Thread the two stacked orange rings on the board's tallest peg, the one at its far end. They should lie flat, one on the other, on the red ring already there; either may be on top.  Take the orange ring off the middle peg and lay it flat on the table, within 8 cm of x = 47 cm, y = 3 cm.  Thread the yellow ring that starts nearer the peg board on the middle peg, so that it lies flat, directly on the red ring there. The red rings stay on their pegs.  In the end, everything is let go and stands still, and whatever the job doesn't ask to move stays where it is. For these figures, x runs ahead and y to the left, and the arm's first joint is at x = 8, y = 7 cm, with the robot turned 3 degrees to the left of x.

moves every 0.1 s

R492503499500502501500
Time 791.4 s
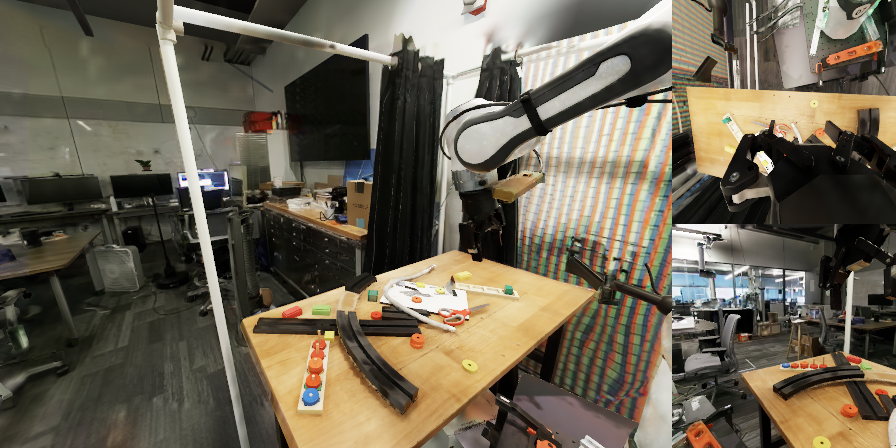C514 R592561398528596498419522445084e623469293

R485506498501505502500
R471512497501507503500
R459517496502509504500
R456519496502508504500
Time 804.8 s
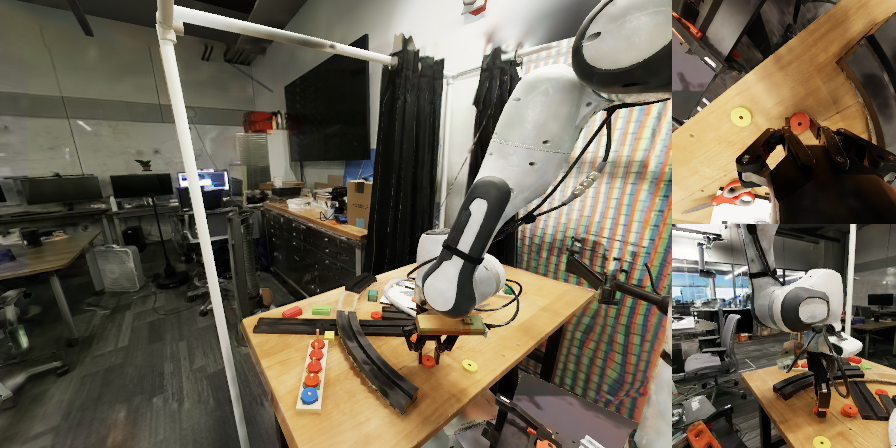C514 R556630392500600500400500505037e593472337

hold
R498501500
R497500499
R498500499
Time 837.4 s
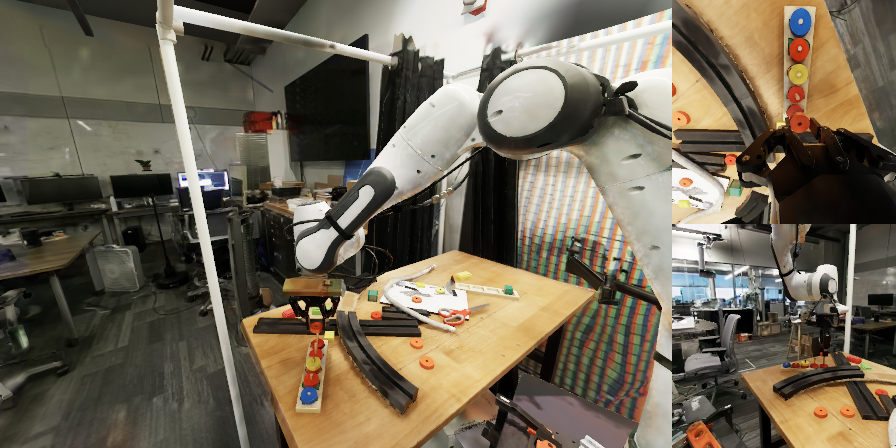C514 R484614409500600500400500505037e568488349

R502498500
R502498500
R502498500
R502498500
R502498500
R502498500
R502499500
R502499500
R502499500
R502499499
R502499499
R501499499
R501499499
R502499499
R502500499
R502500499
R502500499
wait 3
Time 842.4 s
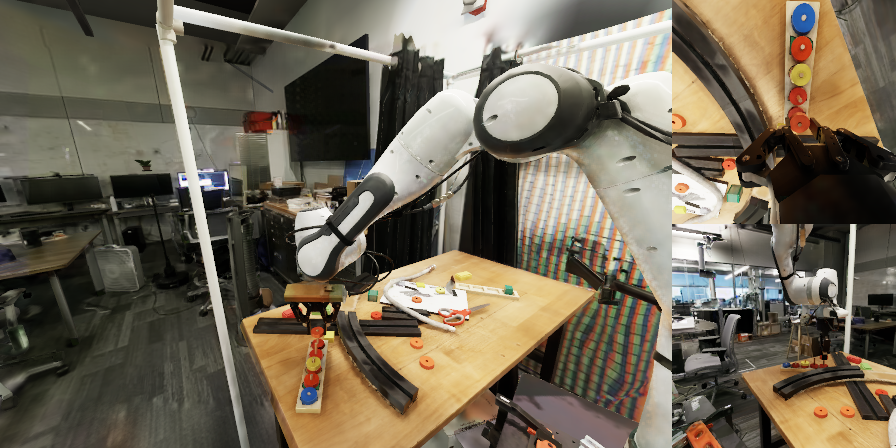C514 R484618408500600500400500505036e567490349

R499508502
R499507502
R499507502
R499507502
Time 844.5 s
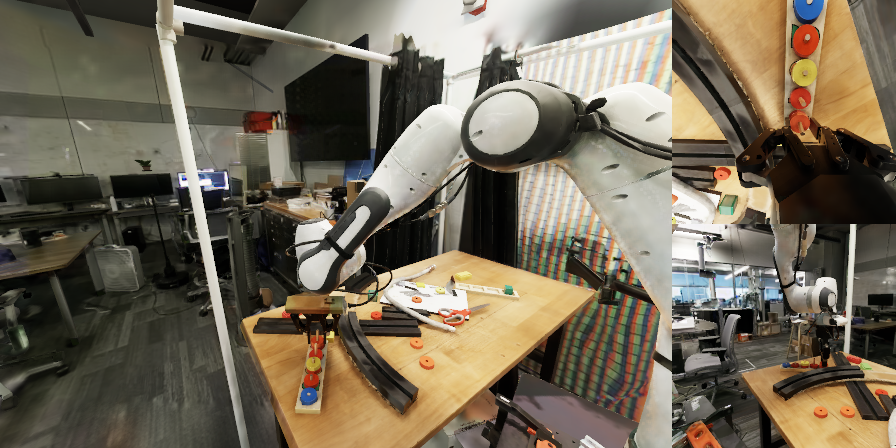C514 R484625408500600500400500504036e564493351

R501502500499501500523
R501501500499501500523
R501501499499501500523
R501499499499501500516
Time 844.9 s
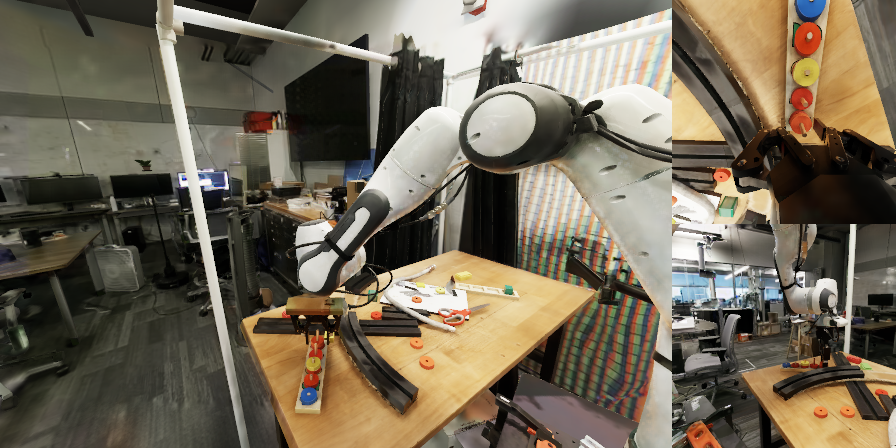C514 R484627408501600500400501504055e564494352

R500488499500501500508
R499478499
R502460499
R506445497
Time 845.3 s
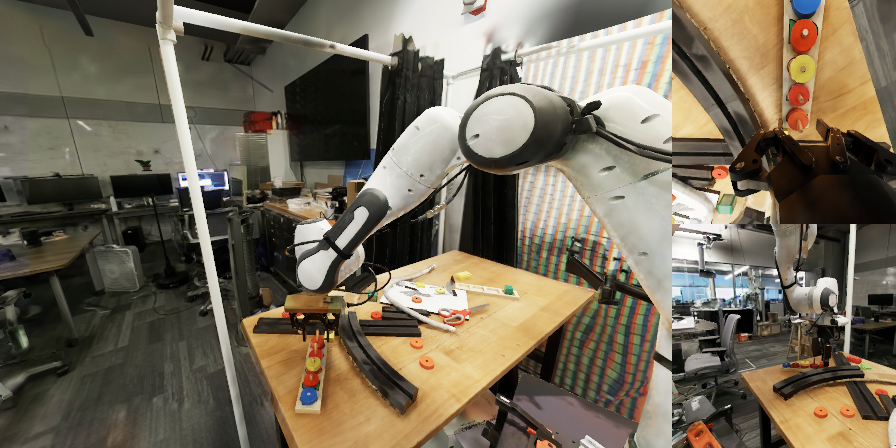C514 R483624410500600501400500504059e565493352

R523445495
R538451493
R551462491
R561476489
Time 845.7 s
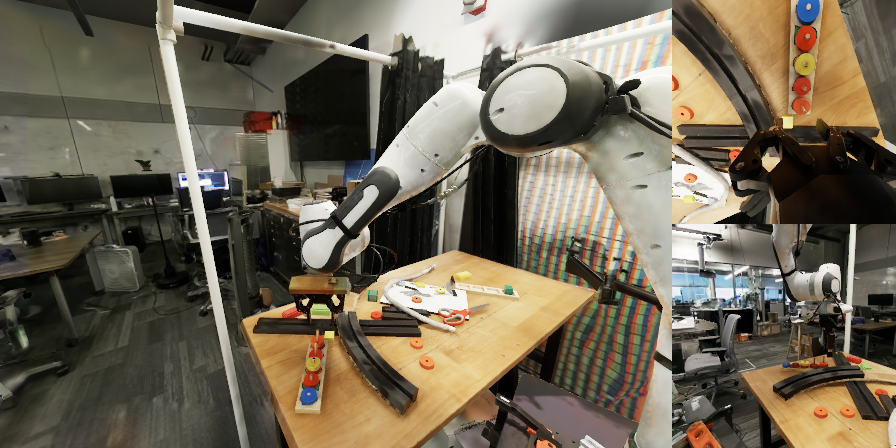C514 R489613412501600502400501506059e570487348

R565483488497499500500
R565487487497499501500
R549488486498498502500
R548488486499498502500
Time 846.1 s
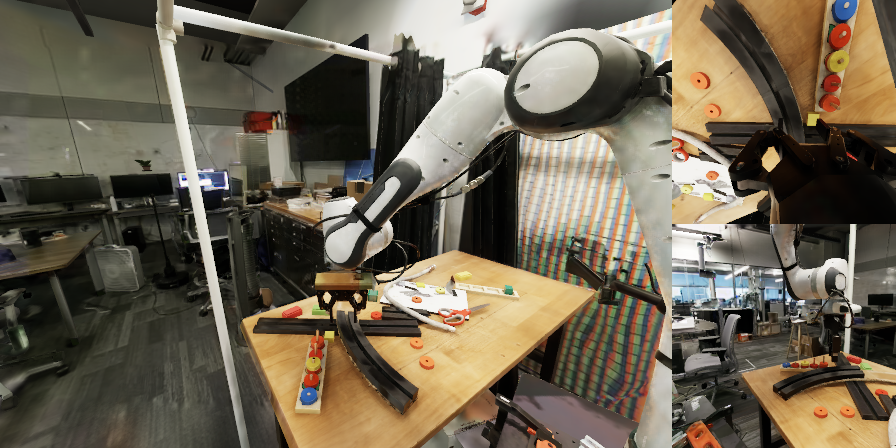C514 R504613413502600501400502506059e577482346

R548487486499498502500
R553488487499498502500
R544487488499499503500
R546487489499499503500
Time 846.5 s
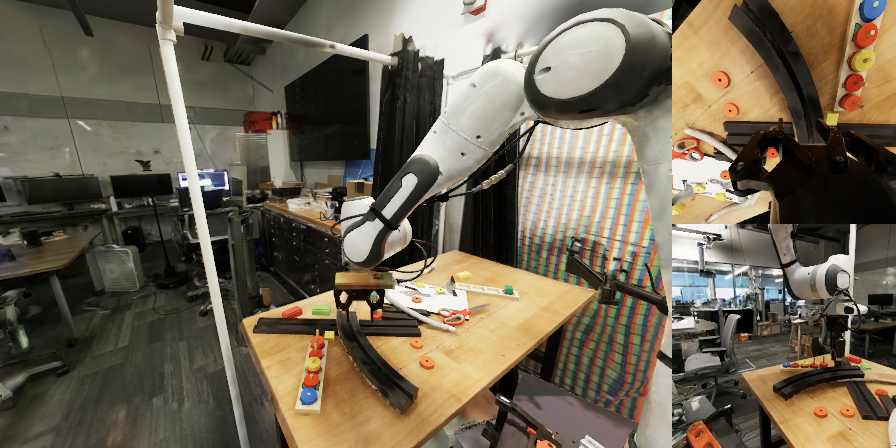C514 R516613412502600500400502506059e582478344

R548487488500498503500
R553488488500498502500
R544488488
R545488488
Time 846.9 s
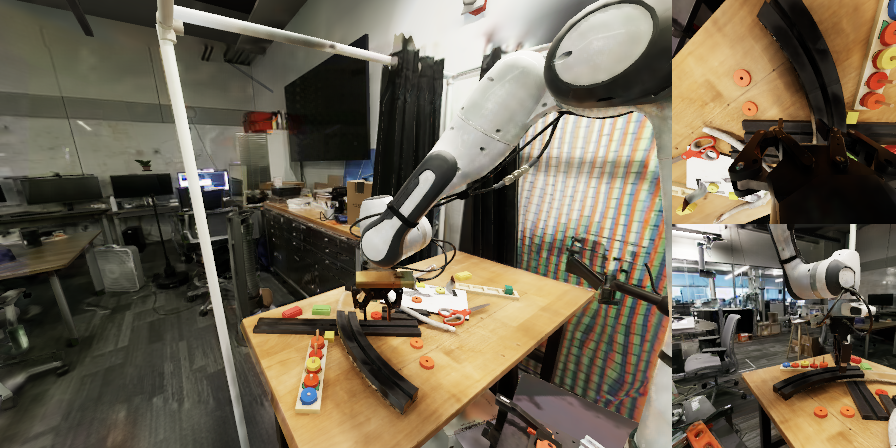C514 R527613413502600500400502506059e586475341

R546488488500498503500
R551489489500498503500
R542489489500499503500
R543493489
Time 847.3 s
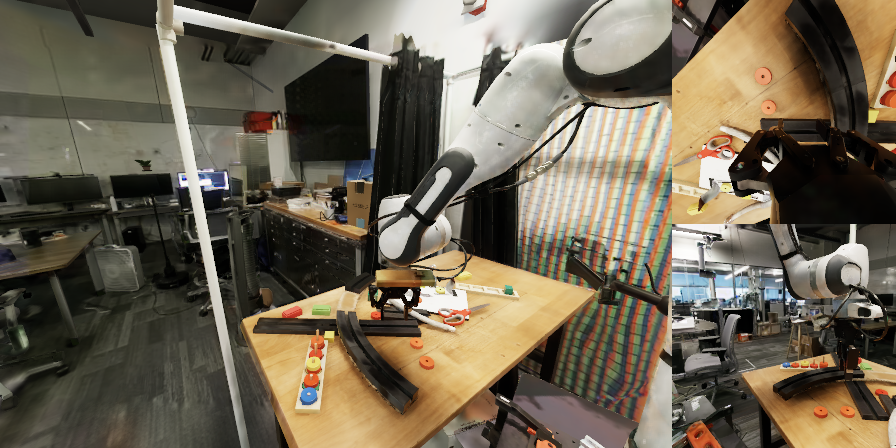C514 R540612413502600500400502506059e591473338

R543497488
R545501488500498502500
R539511489
R529516490
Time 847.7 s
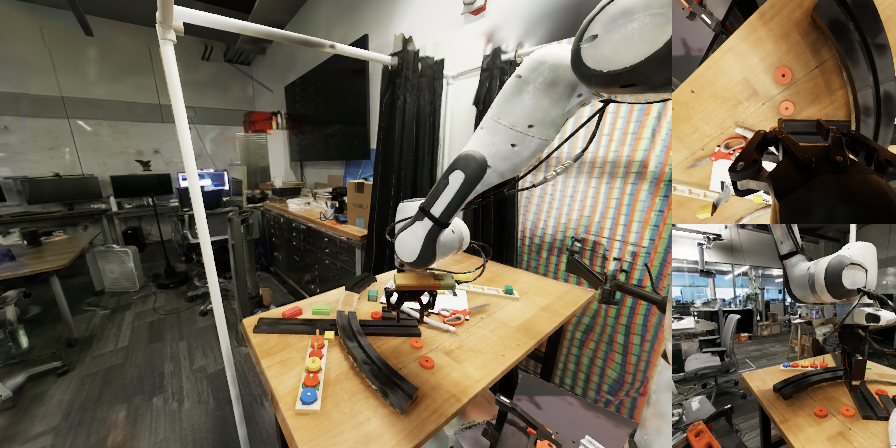C514 R551616413502600500400502506059e594472338

R519518490500498503500
R511515491
R507515492
R504513494
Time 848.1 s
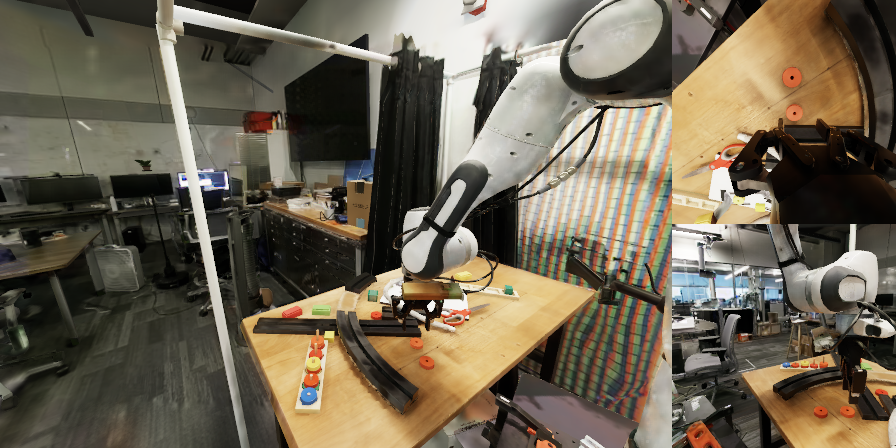C514 R554621412501600500400501506059e594473340

R503512494
R503510495
R503509495
R503505495
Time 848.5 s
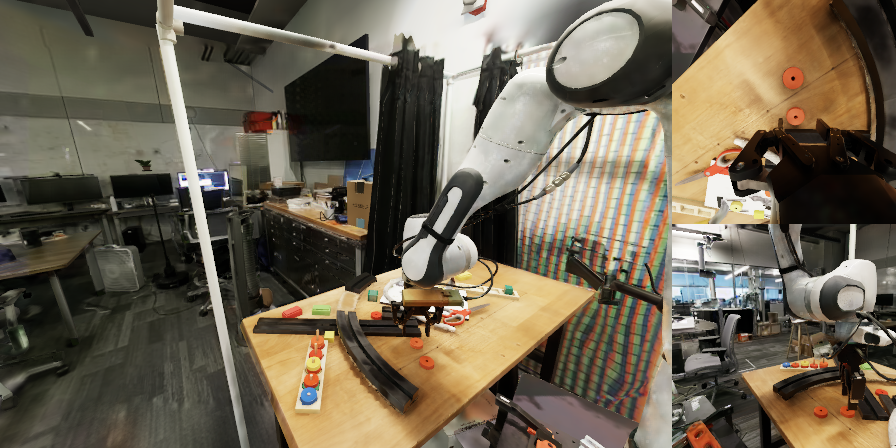C514 R554625411501600500400501506059e592474343

R503504495
R503504496
R503505496
R503503496
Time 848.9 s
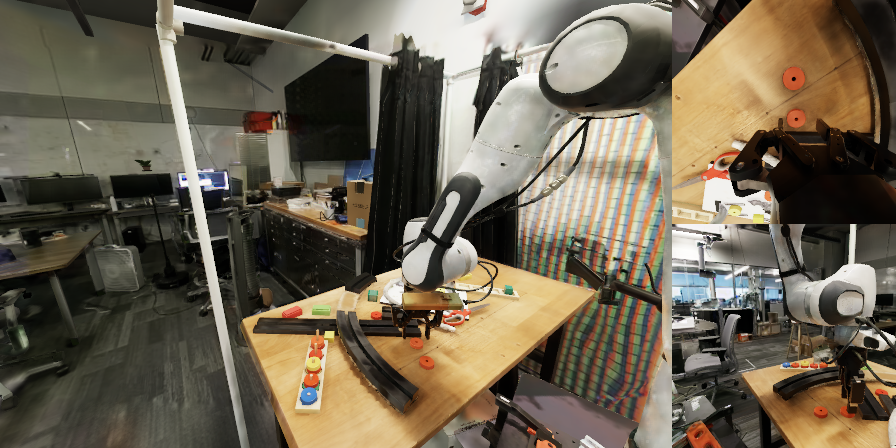C514 R554627411501600500400501506059e591475344

R503501496
R503498496
R503496497
R503496497
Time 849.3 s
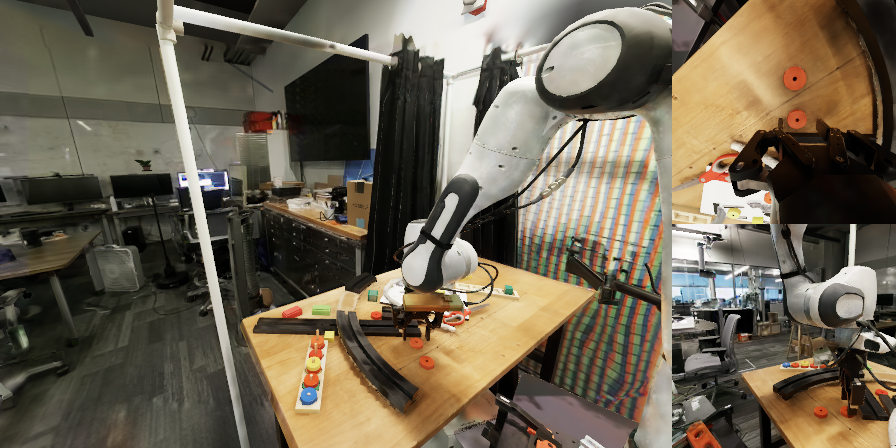C514 R554628411501600500400501505059e591476345

R502496496
R501496495
R499496495
R499495496
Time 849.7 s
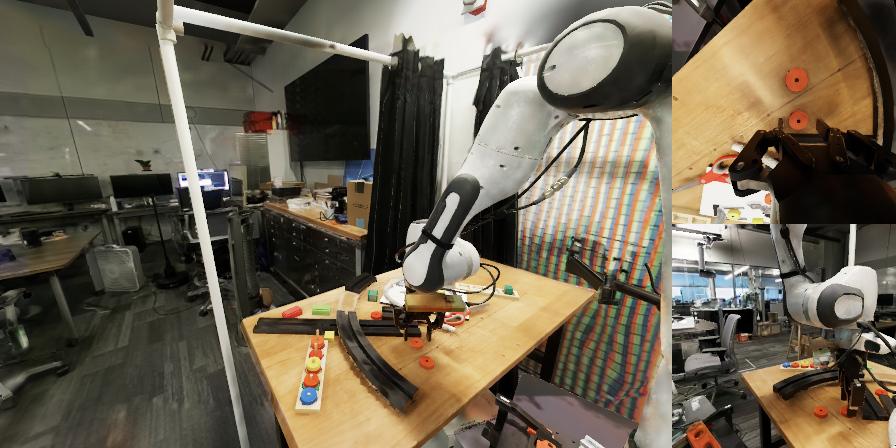C514 R555628411500600500400500504059e591475345

R499496498
R500497499
hold
hold
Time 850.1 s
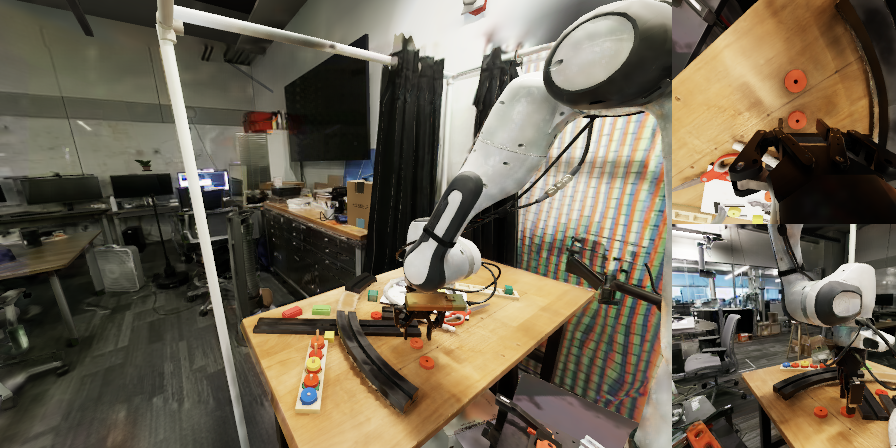C514 R555627410499600500400499504059e592475344

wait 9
R500505501
R500508502
R500509502
R499511503
R499512504
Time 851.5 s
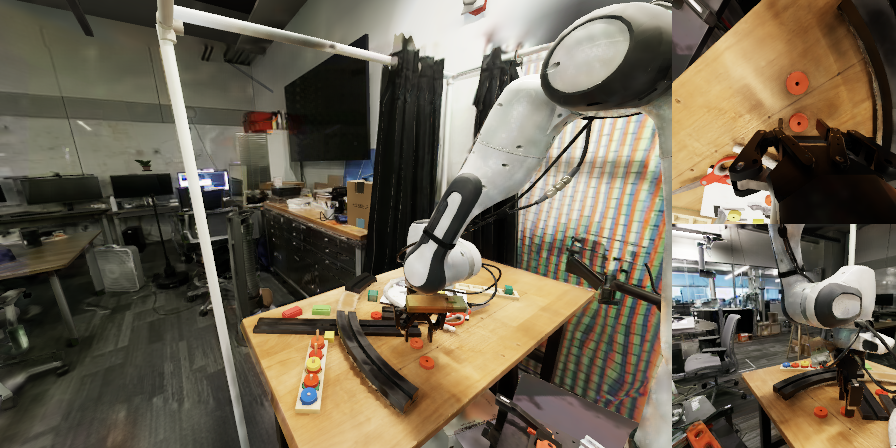C514 R555628409500600499400500504059e592475344

R498511505
R497509507
R497507508
R497506508
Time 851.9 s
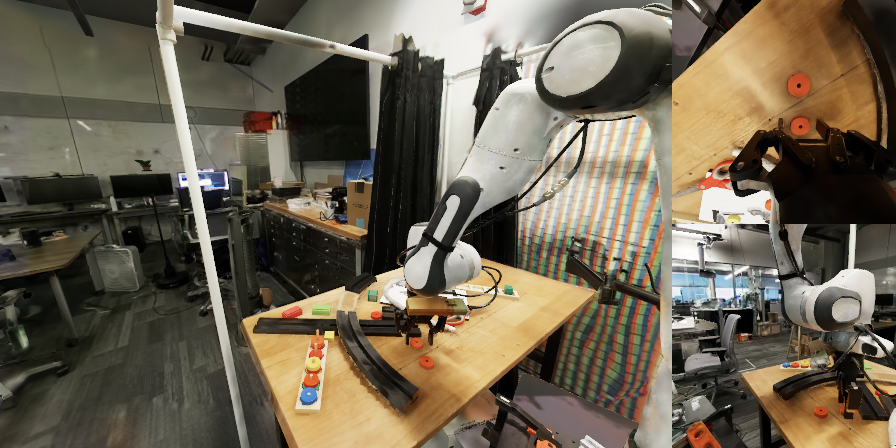C514 R556630409500600499400500504059e591476345

R497505508
R497504508
R497504506
R498503504
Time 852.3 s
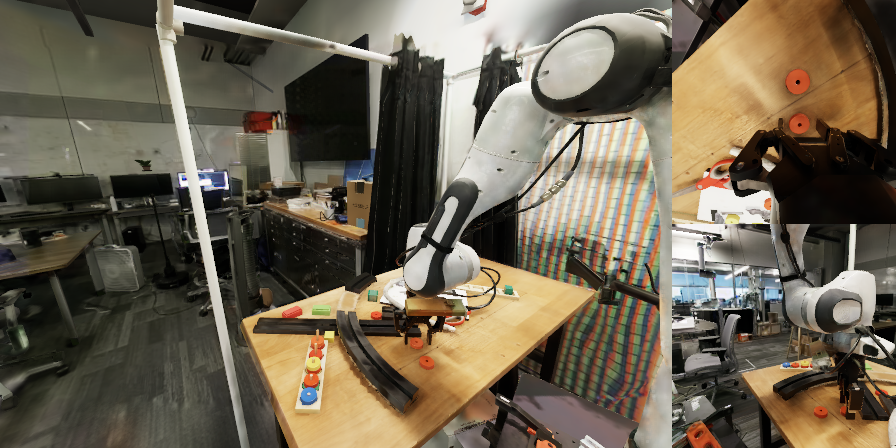C514 R555630410500600500400500505059e591476346

R499502502
hold
hold
R501499499500500499460
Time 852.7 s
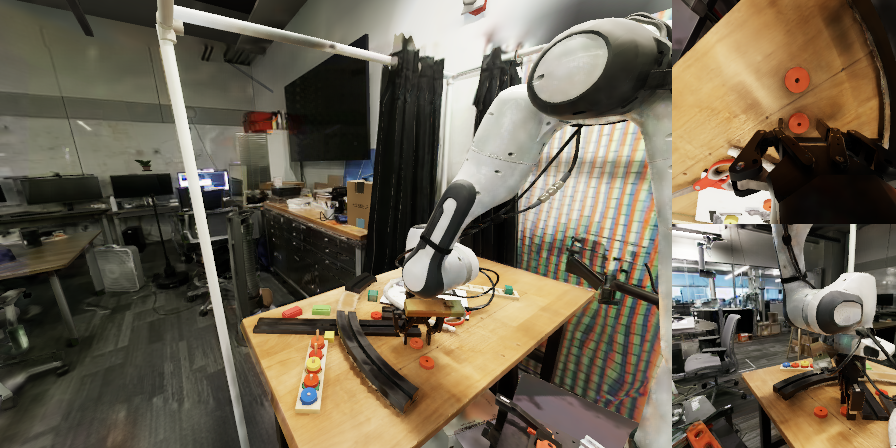C514 R555631411500600500400500505059e590477347

R501499499500500499460
R501499499500500499460
R501499499500500499460
R501499499500500499462
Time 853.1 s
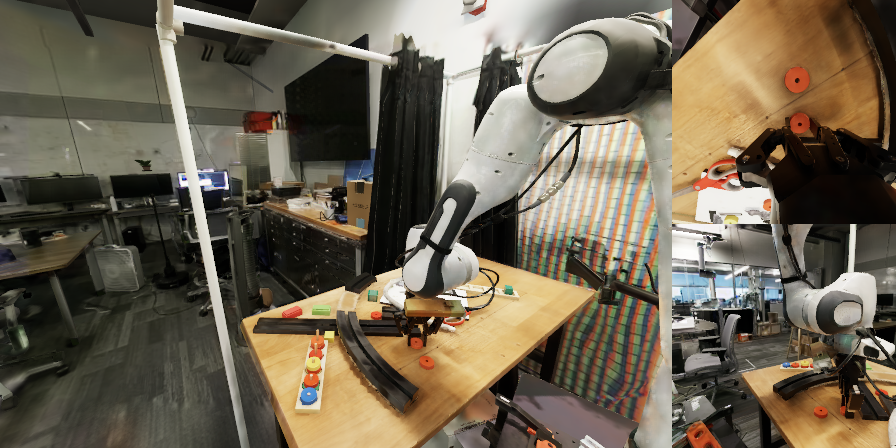C514 R555631411500600500400500505037e590477347

R501499499500500499464
R501499499500500499464
R501492499500500500464
R501484499
